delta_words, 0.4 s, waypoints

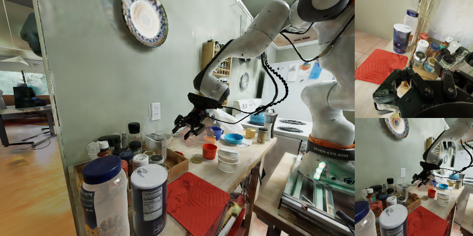R 15 173 497, -59 42 -69, -81 -21 55, 55. Camera 333, 0 21 98, 100 -2 0

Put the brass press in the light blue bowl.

R right 67 up 2 near 21 tipaway 19 ccw 27 tipleft 2 close 1
